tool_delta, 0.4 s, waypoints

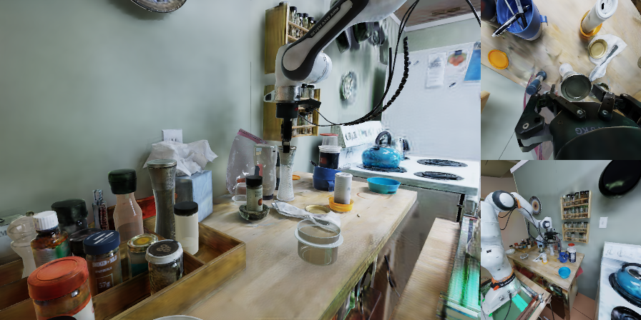R 156 129 844, -2 100 -3, -13 -3 -99, 87. Camera 301, 0 19 98, 100 0 0

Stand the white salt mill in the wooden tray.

R506500515503502500499
